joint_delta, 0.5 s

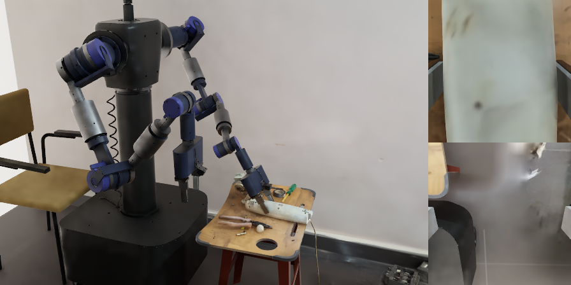R joints 119 -68 -67 -106 14 139 -4, 420 -473 287, 2 1 -100, 2 -100 -1, 89. L joints 46 108 -27 -31 -1 54 -71, 582 -14 32, 53 -7 -85, -13 -99 1, 70. Camera 947 -1673 937, -33 88 -34, 94 35 0

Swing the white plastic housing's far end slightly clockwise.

R496500502499501497499500 L485455536457413453623488
